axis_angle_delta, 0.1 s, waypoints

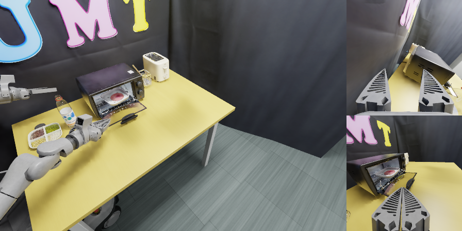R 440 -147 108, 85 37 -38, 35 -93 -11, 0. L 339 273 176, 94 3 -35, 15 -94 31, 119. Camera 184 -827 747, 55 48 -68, 65 -76 0

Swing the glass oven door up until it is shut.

right position: -1.7 -0.4 -2.3; rotation: -0.46 0.47 0.75 0.7
